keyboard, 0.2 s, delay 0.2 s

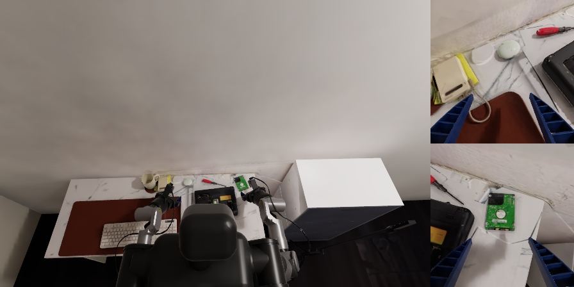R 217 1322 533, -26 75 60, 91 -1 40, 87. L -250 1318 499, 27 72 64, 92 1 -40, 85. Camera 1406, 0 83 56, 100 -1 0

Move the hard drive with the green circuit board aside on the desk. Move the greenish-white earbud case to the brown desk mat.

R> a1 f3 w5 x1 L> d16 f9 w25 k1 e1 x1
